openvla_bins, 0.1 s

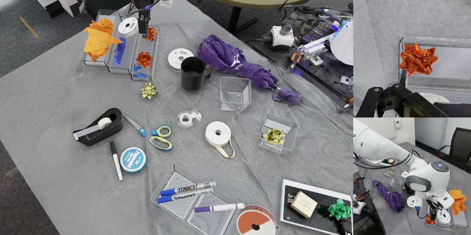R -114 -338 961, -1 43 90, -6 90 -43, 87. Camera 777, 0 -46 -89

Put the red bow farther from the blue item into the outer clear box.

128 128 128 128 128 128 252
